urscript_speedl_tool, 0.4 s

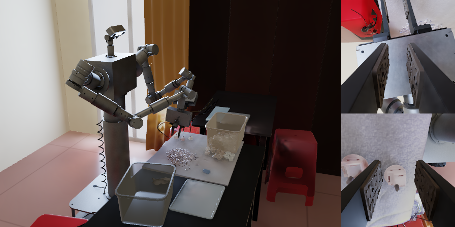R 32 807 1843, -14 99 8, -93 -16 32, 33. L 58 688 1906, -29 54 -79, 93 -2 -35, 16. Camera 843, 0 34 94, 100 0 0

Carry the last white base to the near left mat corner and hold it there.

speedl(in_tool([0.104, 0.025, -0.148, 0.00, 0.00, 0.00]), a=5) # right
rq_move(151) # right
speedl(in_tool([0.000, 0.000, 0.000, 0.00, 0.00, 0.00]), a=5) # left
rq_move(201) # left
